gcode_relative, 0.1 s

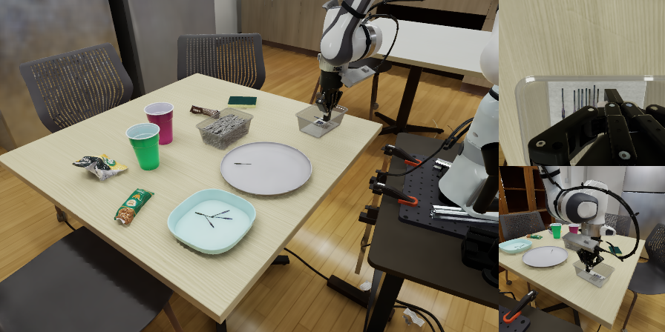R 413 -255 53, -1 2 -100, 31 95 1, 1. Camera 215 790 583, 35 -74 -58, -91 -42 -1

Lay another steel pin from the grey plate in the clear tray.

G91 G1 X0.1 Y-0.1 Z-2.1 A0.0 B0.0 C0.0 S0.0
